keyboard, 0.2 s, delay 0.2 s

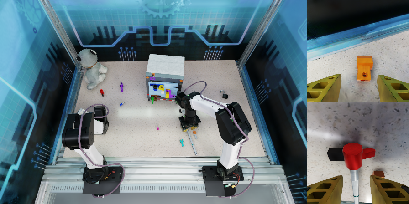R 187 951 386, 6 97 -22, 97 0 25, 31. L -426 954 441, -83 44 34, 38 1 93, 44. Camera 984, -1 86 51, 100 1 0

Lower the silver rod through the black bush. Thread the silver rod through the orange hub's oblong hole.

R> f4 s1 L> a4 f2 w2
